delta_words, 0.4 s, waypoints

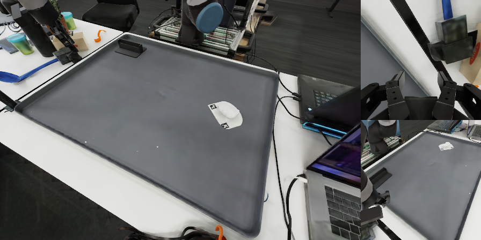R -446 325 623, 10 97 21, -53 -13 84, 55. Camera 412, 2 81 59, 100 -2 0

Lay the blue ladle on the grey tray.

R left 99 down 3 away 1 tipaway 4 ccw 20 tipright 1 open 10
